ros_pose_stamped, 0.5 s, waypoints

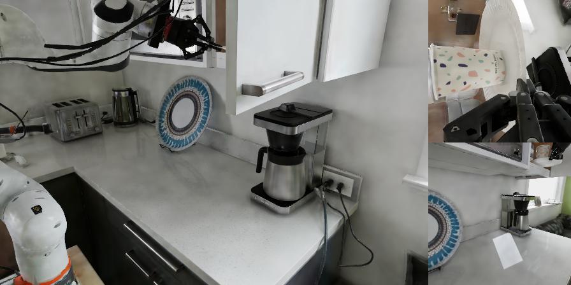R 525 -101 573, 70 -63 -35, -29 20 -94, 2. Camera -63 -746 622, 62 70 -36, 75 -67 -1
pose: {position: {x: 0.5251, y: -0.1011, z: 0.5725}, orientation: {x: -0.352, y: 0.741, z: -0.528, w: 0.220}}
gripper: {position: 0.0021}

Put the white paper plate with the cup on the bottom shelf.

pose: {position: {x: 0.5676, y: -0.1002, z: 0.5701}, orientation: {x: -0.349, y: 0.739, z: -0.527, w: 0.234}}
gripper: {position: 0.0000}
